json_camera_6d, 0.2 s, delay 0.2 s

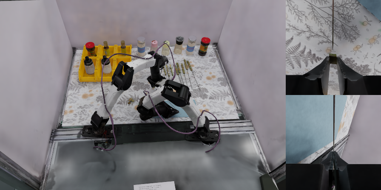R 205 98 1319, 75 -13 65, 35 -75 -56, 1. L 74 -59 1430, 15 74 66, -79 49 -37, 13. Camera 1155, 0 -61 -79
{"right": {"position": [0.205, 0.098, 1.319], "rotation": [-0.559, -0.648, 0.517, 0.350, -0.750, -0.561], "gripper": 0.001}, "left": {"position": [0.074, -0.059, 1.430], "rotation": [0.599, 0.463, -0.653, -0.787, 0.490, -0.374], "gripper": 0.013}}

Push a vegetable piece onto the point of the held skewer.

{"right": {"position": [0.205, 0.098, 1.319], "rotation": [-0.560, -0.649, 0.515, 0.352, -0.749, -0.561], "gripper": 0.000}, "left": {"position": [0.083, -0.050, 1.423], "rotation": [0.579, 0.476, -0.662, -0.803, 0.474, -0.362], "gripper": 0.010}}
